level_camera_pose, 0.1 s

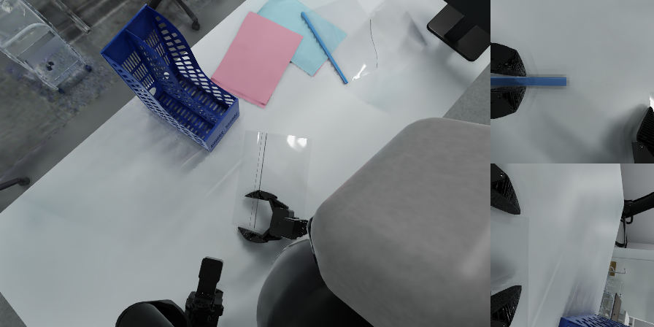R -17 851 43, -88 41 25, 22 -13 97, 92. L -97 838 -181, 1 100 9, 98 1 -22, 12. Camera 860, 0 98 22, 100 0 0
R496713261412541525522487597092 L476709205501600509598501478012

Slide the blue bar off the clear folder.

L476709203502600509598500478000
